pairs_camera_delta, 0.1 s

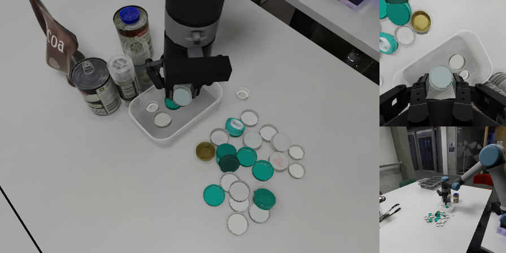R -14 -69 549, -10 46 88, -98 9 -16, 36. Camera 547, -1 -46 -89

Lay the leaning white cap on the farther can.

position x=-2 y=-2 z=-10 rotation rx=-0.4 ry=-0.6 rz=+0.2 grip=-36
